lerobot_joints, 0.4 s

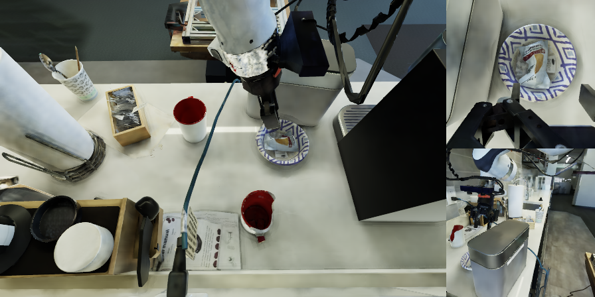R joints 24 31 -29 -88 39 108 71, 681 105 166, -4 39 -92, 100 4 -2, 68. Camera 982 5 557, -46 -3 -89, -6 100 0
{"j1.pos": 23.9, "j2.pos": 30.7, "j3.pos": -28.7, "j4.pos": -87.5, "j5.pos": 39.0, "j6.pos": 108.2, "j7.pos": 70.5, "grip.pos": 77}

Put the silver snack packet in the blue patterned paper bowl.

{"j1.pos": 23.8, "j2.pos": 32.4, "j3.pos": -28.8, "j4.pos": -85.5, "j5.pos": 38.0, "j6.pos": 107.3, "j7.pos": 71.7, "grip.pos": 78}
